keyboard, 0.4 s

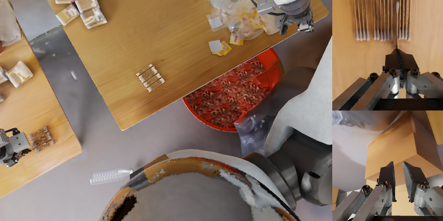R 463 853 448, 61 79 0, 3 -3 100, 14. L -465 996 72, 16 98 8, 49 -1 -87, 2. Camera 1006, 0 98 21, 100 0 0

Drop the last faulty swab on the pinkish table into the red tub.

L> d1 r41 s1 x2
